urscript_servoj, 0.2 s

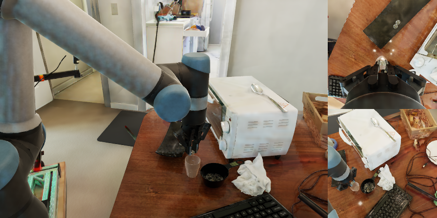R joints -189 -77 117 -130 -90 -110, 511 51 100, 0 0 -100, 98 18 0, 16. Camera 231 -472 542, 30 84 -45, 94 -34 -1
servoj([-3.3049, -1.3504, 2.0420, -2.2683, -1.5702, -1.9199])
rq_move(206)

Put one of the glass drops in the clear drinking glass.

servoj([-3.3340, -1.3450, 2.0606, -2.2919, -1.5702, -1.9368])
rq_move(255)
